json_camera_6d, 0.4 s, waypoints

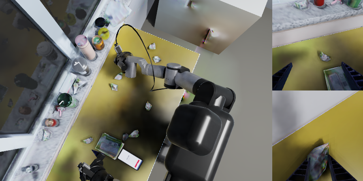R -115 -251 1485, -34 -43 84, 86 -51 9, 37. L -275 378 1158, -61 -39 69, 63 -76 13, 103. Camera 1429, 0 -18 -98
{"right": {"position": [-0.115, -0.251, 1.485], "rotation": [-0.388, -0.747, -0.540, 0.856, -0.510, 0.091], "gripper": 0.037}, "left": {"position": [-0.275, 0.378, 1.158], "rotation": [-0.475, -0.513, -0.715, 0.633, -0.763, 0.127], "gripper": 0.103}}

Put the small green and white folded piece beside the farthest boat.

{"right": {"position": [-0.115, -0.254, 1.469], "rotation": [-0.387, -0.747, -0.540, 0.855, -0.510, 0.092], "gripper": 0.036}, "left": {"position": [-0.275, 0.378, 1.158], "rotation": [-0.475, -0.513, -0.715, 0.633, -0.763, 0.127], "gripper": 0.103}}
